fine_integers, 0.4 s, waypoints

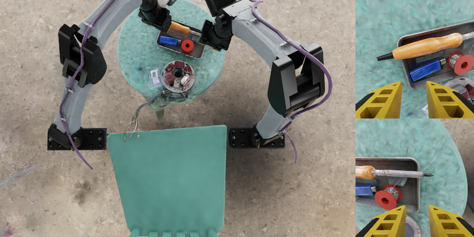R 340 -149 62, 8 18 -98, -34 -92 -19, 26. L 401 20 68, -4 -23 -97, -49 -84 22, 29. Camera 12 -22 854, 7 -2 -100, -1 -100 2
33976,-14876,6208,-29060,5158,-740,2561,40091,1992,6800,28098,-7511,335,2894

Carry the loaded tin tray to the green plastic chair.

33352,-14673,5555,-29064,5197,-383,2526,40930,2571,5820,28864,-5043,222,2774
